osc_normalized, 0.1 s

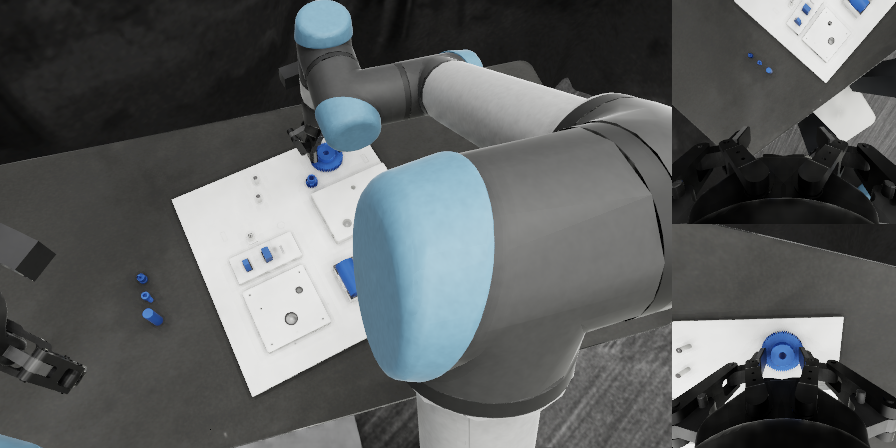R 649 -136 38, 1 0 -100, 18 -98 0, 44. L 323 247 299, -2 0 -100, -66 -75 1, 85. Camera 161 -8 774, 41 -13 -90, -28 -96 0

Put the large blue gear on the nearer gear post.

[0.000, 0.000, 0.000, 0.000, 0.000, 0.000, 0.07, 0.000, 0.000, 0.000, 0.000, 0.000, 0.000, -0.99]
